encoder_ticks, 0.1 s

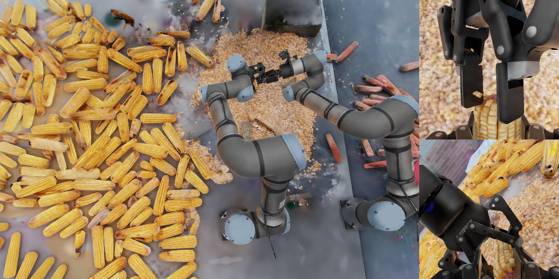R joints -67 -147 -72 -15 156 -2, 699 116 131, -13 94 -32, 69 -15 -71, 42. L joints -84 -123 -89 -58 66 -271, 687 136 77, 5 -41 -91, -99 -12 0, 51. Camera 124 416 1240, 25 -2 -97, -8 -100 0
1289,377,1233,1882,3824,2027,42,1094,652,1036,1385,2795,-1035,51

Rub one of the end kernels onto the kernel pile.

1287,388,1208,1882,3825,1809,42,1094,652,1036,1385,2795,-1035,11
